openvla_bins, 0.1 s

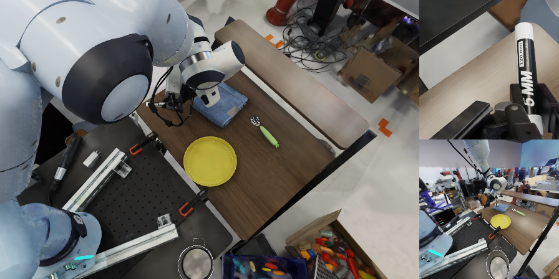R -155 -127 912, -68 30 67, -3 -92 39, 17. Camera 821, 0 -42 -91

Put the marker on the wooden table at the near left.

128 129 132 128 128 128 0
